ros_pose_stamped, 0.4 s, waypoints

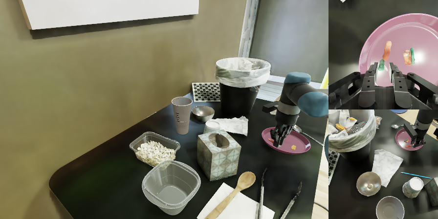R 326 -203 27, 0 -1 -100, -29 -96 1, 22. Camera 207 598 553, 63 -62 -47, -71 -70 -4
pose: {position: {x: 0.3256, y: -0.2032, z: 0.0273}, orientation: {x: 0.989, y: -0.149, z: -0.001, w: 0.003}}
gripper: {position: 0.0218}

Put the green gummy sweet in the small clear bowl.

pose: {position: {x: 0.3244, y: -0.2021, z: 0.0239}, orientation: {x: 0.989, y: -0.149, z: -0.003, w: 0.002}}
gripper: {position: 0.0000}
